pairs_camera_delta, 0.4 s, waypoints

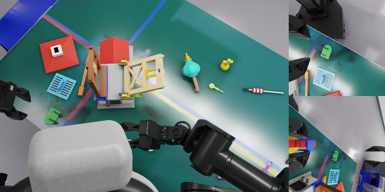R -95 135 958, -83 7 55, 11 -95 28, 28. L -398 40 947, 12 30 95, 12 -95 29, 43. Camera 1114, 0 -29 -96

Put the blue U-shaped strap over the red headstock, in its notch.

R: position x=-12 y=+2 z=+5 rotation rx=+0.1 ry=-1.8 rz=+0.3 grip=-28 | L: position x=+0 y=+0 z=+0 grip=+1
